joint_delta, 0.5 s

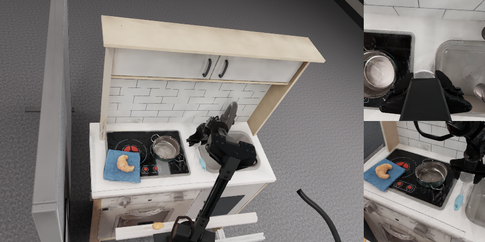R joints -20 18 20 15 40 -37, 337 -103 57, 27 4 -96, 11 -99 -2, 39. Camera -212 268 855, 60 -31 -74, -18 -95 25

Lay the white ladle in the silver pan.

R505494500494505495461
